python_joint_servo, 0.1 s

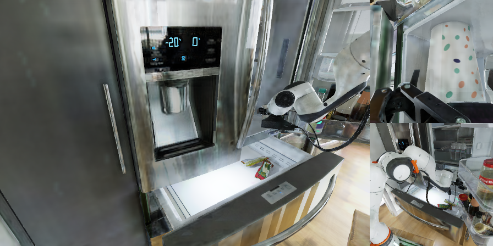R joints -45 30 10 -103 -109 154 122, 614 -477 331, 39 -75 -54, 89 46 0, 88. Camera 268 547 747, 65 -63 -43, -70 -71 -2
arm.servo_j([-0.780, 0.523, 0.175, -1.806, -1.896, 2.688, 2.128])
arm.gripper.move(0.088)

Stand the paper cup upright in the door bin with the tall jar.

arm.servo_j([-0.788, 0.565, 0.171, -1.751, -1.886, 2.713, 2.093])
